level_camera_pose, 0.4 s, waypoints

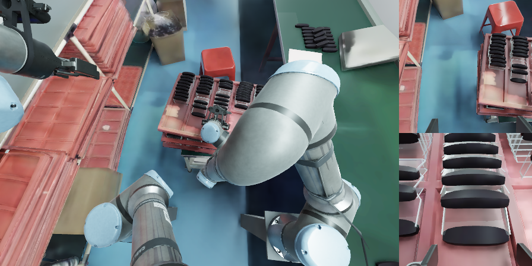R 56 845 436, 15 81 57, 97 0 -26, 87. L -336 339 329, 4 88 48, 100 1 -9, 87. Camera 1010, -5 91 40, 100 5 0
R514711359515581557597500474087 L416585332504588548600501491087

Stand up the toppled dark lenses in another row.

R515715362524554580596500472088 L416585332504588548600501491088
